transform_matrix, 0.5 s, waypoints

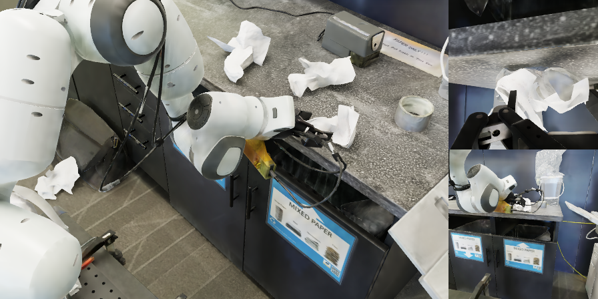R 700 -52 46, 84 -28 -47, 31 95 0, 77. Camera -28 -452 752, 51 50 -70, 70 -72 0
matrix: -0.449 0.310 0.838 0.700 0.142 0.951 -0.276 -0.052 -0.882 -0.004 -0.471 0.046; gripper: 0.077

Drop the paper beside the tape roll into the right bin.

matrix: -0.445 0.315 0.838 0.706 0.145 0.949 -0.280 -0.053 -0.884 -0.003 -0.468 0.038; gripper: 0.008
